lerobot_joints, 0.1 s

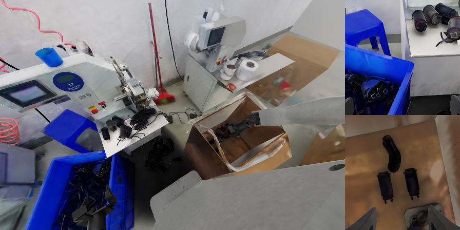R joints -24 -93 84 99 -21 11 25, 254 -504 -25, 12 42 -90, 98 -20 4, 47. L joints -51 1 17 -132 9 13 11, 315 326 130, 94 1 -35, 1 -100 -1, 89. Torso joints -327. Base. Head -30 58. Camera 182 22 741, 46 -27 -85, -49 -87 1
{"right_j1.pos": -23.6, "right_j2.pos": -92.5, "right_j3.pos": 83.7, "right_j4.pos": 99.2, "right_j5.pos": -21.4, "right_j6.pos": 11.2, "right_j7.pos": 25.4, "right_grip.pos": 53, "left_j1.pos": -50.7, "left_j2.pos": 1.2, "left_j3.pos": 16.5, "left_j4.pos": -132.3, "left_j5.pos": 9.0, "left_j6.pos": 13.1, "left_j7.pos": 11.1, "left_grip.pos": 99, "t1.pos": -326.7, "forward.pos": 0.0, "left.pos": 0.0, "turn_left.pos": 0.0, "pan.pos": -29.6, "tilt.pos": 57.7}

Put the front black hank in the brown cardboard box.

{"right_j1.pos": -24.7, "right_j2.pos": -97.6, "right_j3.pos": 82.4, "right_j4.pos": 102.9, "right_j5.pos": -21.4, "right_j6.pos": 11.0, "right_j7.pos": 26.9, "right_grip.pos": 53, "left_j1.pos": -50.7, "left_j2.pos": 1.2, "left_j3.pos": 16.5, "left_j4.pos": -132.3, "left_j5.pos": 9.0, "left_j6.pos": 13.1, "left_j7.pos": 11.1, "left_grip.pos": 99, "t1.pos": -326.7, "forward.pos": 0.0, "left.pos": 0.0, "turn_left.pos": 0.0, "pan.pos": -29.6, "tilt.pos": 57.7}
